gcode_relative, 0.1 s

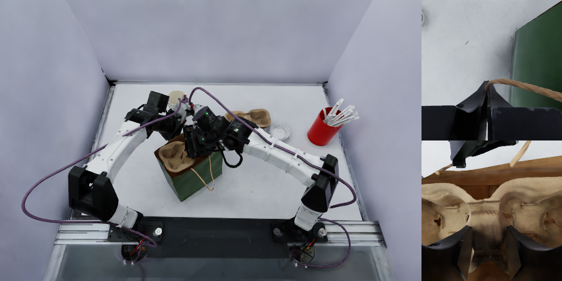R 220 90 238, 33 59 -73, 50 -77 -40, 39. L 324 148 176, 39 -47 -79, -77 -64 1, 2. Camera -177 19 965, 52 1 -86, 0 -100 -1

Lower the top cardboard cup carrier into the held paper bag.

T1 G91 G1 X-1.1 Y-1.4 Z-2.9 A-4.1 B-2.3 C0.3 S29.9
T2 G91 G1 X0.0 Y0.0 Z0.0 A0.0 B0.0 C0.0 S0.2
